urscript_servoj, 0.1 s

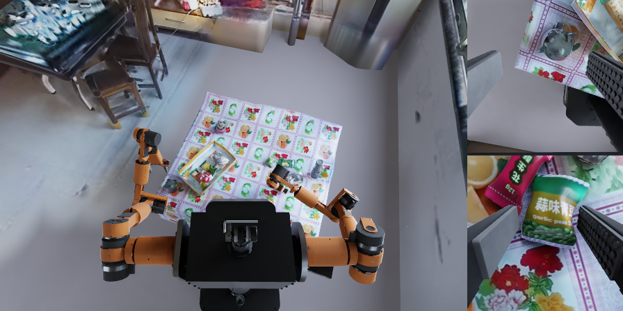R joints 139 -79 -149 -85 23 103 87, 445 -219 18, 33 -23 -91, -57 -82 0, 53. L joints -120 -87 103 -109 -13 138 -21, 453 408 209, -2 1 -100, 1 -100 -1, 72. Camera -143 2 1418, 49 2 -87, 1 -100 -2
servoj([2.4266, -1.3731, -2.5993, -1.4902, 0.3953, 1.8007, 1.5204]) # right
rq_move(69) # right
servoj([-2.0884, -1.5183, 1.8008, -1.9048, -0.2344, 2.4075, -0.3588]) # left
rq_move(2) # left

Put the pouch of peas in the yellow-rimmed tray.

servoj([2.4224, -1.3732, -2.5967, -1.4889, 0.3889, 1.7980, 1.5168]) # right
rq_move(89) # right
